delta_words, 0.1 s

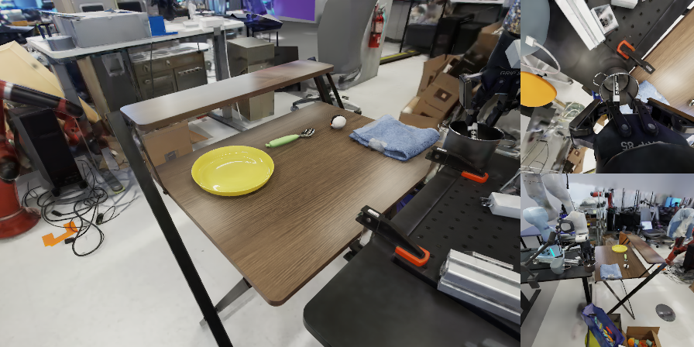R 439 254 521, 2 99 15, -98 -1 18, 35. Camera 376, -2 58 81, 100 3 0

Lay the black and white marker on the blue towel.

R right 4 down 19 away 5 tipaway 0 open 1
